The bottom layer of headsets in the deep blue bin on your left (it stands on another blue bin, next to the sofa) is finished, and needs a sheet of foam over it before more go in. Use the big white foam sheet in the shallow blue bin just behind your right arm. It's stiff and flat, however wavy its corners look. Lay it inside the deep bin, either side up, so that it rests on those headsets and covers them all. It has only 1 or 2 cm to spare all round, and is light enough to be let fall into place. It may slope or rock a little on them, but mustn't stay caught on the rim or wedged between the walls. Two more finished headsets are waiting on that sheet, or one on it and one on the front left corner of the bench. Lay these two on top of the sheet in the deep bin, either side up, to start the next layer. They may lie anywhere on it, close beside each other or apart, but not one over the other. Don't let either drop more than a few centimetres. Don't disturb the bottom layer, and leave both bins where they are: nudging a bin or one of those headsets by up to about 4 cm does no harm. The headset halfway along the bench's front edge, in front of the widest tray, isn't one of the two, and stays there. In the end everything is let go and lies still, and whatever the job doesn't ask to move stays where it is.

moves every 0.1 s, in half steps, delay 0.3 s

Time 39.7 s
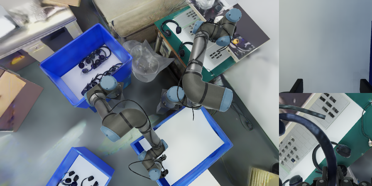C576 R629772417503599515478515404015 L541869194522596516422528443087

L504466499507500488500
L504464499509500485500
L504466499509500485500
L502466500511500485500
L502464500510500483500
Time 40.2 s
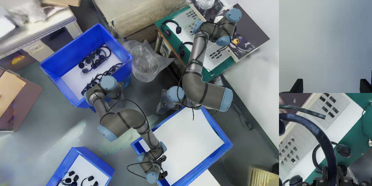C576 R629772417503599515478515404015 L541864194530593522425537445087

L501466498510500483500
L503466497512500481500
L501464498516500480500
L500472500514500482500
L500472500516500480500
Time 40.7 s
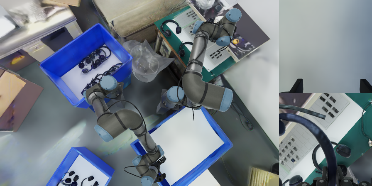C576 R629772417503599515478515404015 L542856195542585531431552449087

L500472500517500477500
L499474496515500478500
L499474496515500478500
L500472498517500475500
L498476499516500480500
